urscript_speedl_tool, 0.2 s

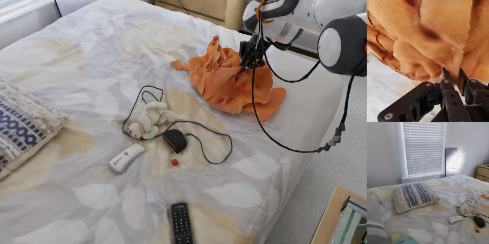R 235 688 950, -32 94 14, 49 29 -82, 15. Camera 847, 0 73 69, 100 0 0

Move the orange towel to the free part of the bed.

speedl(in_tool([-0.002, 0.000, 0.001, 0.00, 0.00, 0.00]), a=5)
rq_move(254)
